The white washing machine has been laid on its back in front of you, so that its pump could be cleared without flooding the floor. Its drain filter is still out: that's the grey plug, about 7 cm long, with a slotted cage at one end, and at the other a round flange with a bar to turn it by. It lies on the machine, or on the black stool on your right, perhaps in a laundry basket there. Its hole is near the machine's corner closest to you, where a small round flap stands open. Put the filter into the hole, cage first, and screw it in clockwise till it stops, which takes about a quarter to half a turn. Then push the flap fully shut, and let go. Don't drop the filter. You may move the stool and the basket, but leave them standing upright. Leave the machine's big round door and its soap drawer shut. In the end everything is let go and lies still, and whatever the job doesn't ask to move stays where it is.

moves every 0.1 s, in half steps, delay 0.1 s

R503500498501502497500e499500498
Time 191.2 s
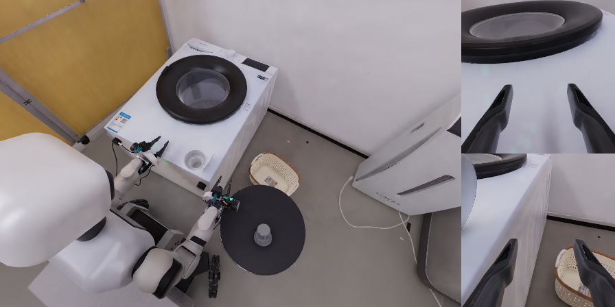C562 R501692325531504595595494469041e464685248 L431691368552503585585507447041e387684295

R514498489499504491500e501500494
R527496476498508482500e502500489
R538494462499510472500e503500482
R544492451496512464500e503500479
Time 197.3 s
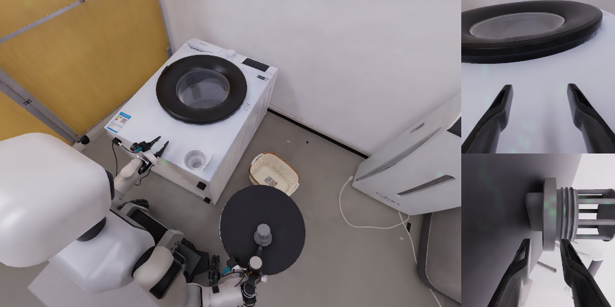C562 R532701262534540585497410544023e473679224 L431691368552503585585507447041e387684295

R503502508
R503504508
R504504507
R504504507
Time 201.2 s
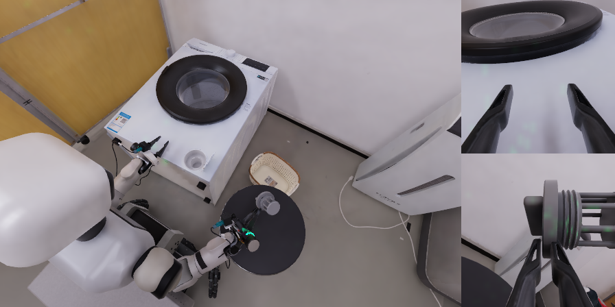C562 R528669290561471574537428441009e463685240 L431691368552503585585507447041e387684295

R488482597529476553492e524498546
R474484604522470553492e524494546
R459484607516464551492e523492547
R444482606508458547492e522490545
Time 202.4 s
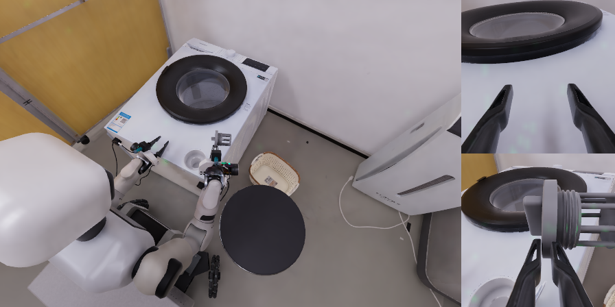C562 R488660345493512599599509506009e476678267 L431691368552503585585507447041e387684295

R419494511481460500492e511482524
R431496503483464499492e510484520
R443498500486470497492e508486516
R458500498488476496492e506488513
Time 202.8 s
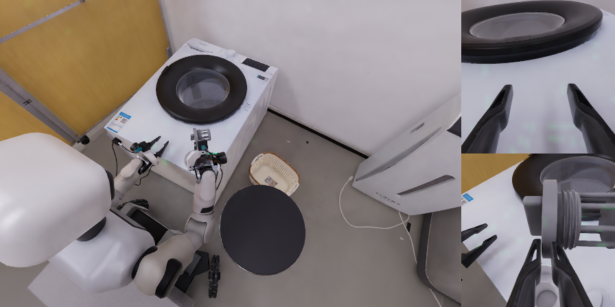C562 R471659347465524591594513533009e478675272 L431691368552503585585507447041e387684295

R472500497491484496492e505490508
R485498498496492498492e503494505
R494500499e501498502
hold
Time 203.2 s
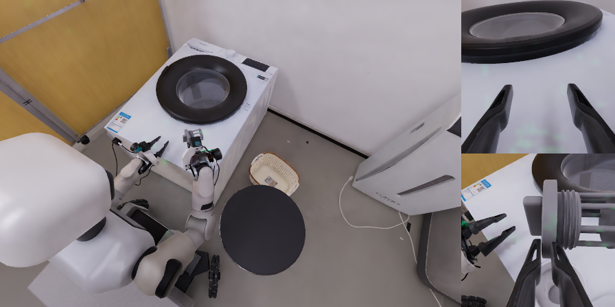C562 R466659347457530585590513541009e478673273 L431691368552503585585507447041e387684295

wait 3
L519478497507512496500e498498508
L568428483519540485500e498494530
L609376455535572478500e495488553
L614360423542586476500e493482564
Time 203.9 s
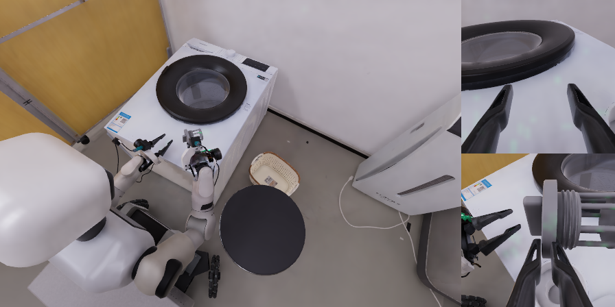C562 R466659347457530585590513541009e478673273 L437685366563496577577506437041e387684298

L588384411536580482500e493480559
L552430432522554491500e497484540
L518472469510522496500e499492517
L503494493503506501500
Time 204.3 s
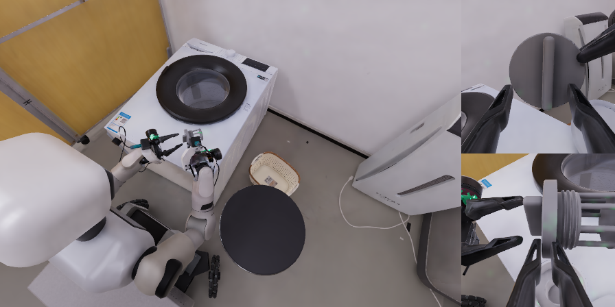C562 R466659347457530585590513541009e478673273 L456662350591472529535518408041e385680309

hold
hold
hold
hold
L503500501502500499485
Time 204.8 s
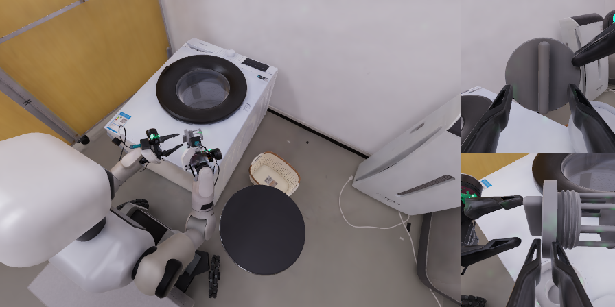C562 R466659347457530585590513541009e478673273 L456661350592472528534518408041e385680309

L506502501502500499485
L507502500502500499491
L507502500
L506502501
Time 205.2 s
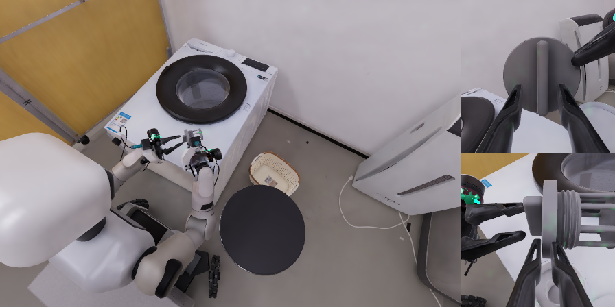C562 R466659347457530585590513541009e478673273 L457662350592471527533519408026e386680310

L506500501503498501494
L506498501503498501494
L508500502
L508500502
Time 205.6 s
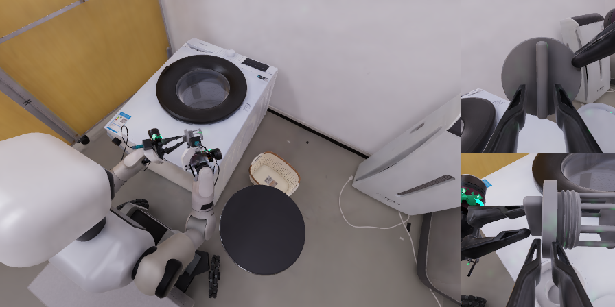C562 R466659347457530585590513541009e478673273 L458662350592471528534520408020e387680310

L508498502
L507498503
L507498503
L507498500
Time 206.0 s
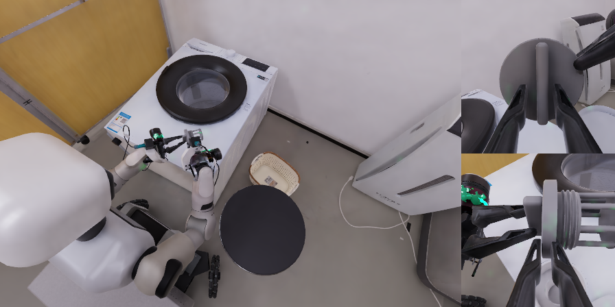C562 R466659347457530585590513541009e478673273 L459662350592471528534520408020e388680311

L504500500
L506500501
L507498503
L508496502
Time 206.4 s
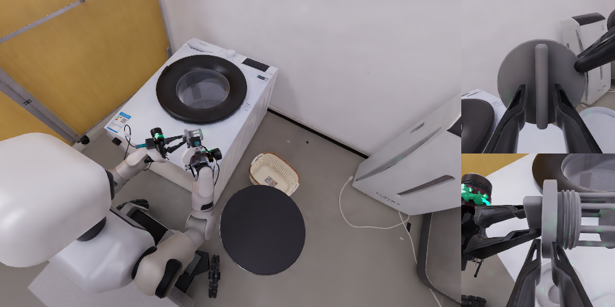C562 R466659347457530585590513541009e478673273 L460661351592471528534520408020e389679311

L508498502
L506500501
L501500502502500499479
L500500500502500499479
